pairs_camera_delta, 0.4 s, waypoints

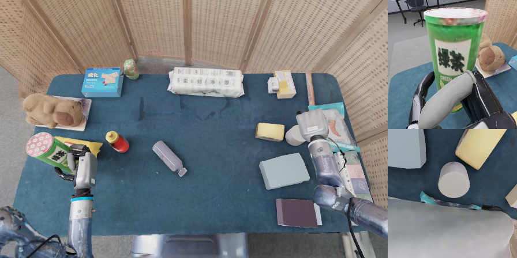R 420 -3 775, 24 27 93, -33 -88 34, 88, tips -33 81 128, -50 156 132, -43 84 83, -61 79 76, -73 80 61. L -405 92 653, -86 -16 49, 38 -84 39, 67, tips 18 87 128, 33 146 142, 29 76 82, 46 81 73, 59 83 56. Camera 858, 0 -36 -93

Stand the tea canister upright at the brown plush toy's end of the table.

R: position x=+0 y=+0 z=+0 rotation rx=+0.1 ry=+0.0 rz=+0.0 grip=+7 thumb thumb_x=+0 thumb_y=+0 thumb_z=+0 index index_x=+0 index_y=+0 index_z=+0 | L: position x=-35 y=+92 z=+43 rotation rx=+5.7 ry=-5.3 rz=+2.4 grip=-47 thumb thumb_x=+0 thumb_y=+0 thumb_z=+0 index index_x=+0 index_y=+0 index_z=+0
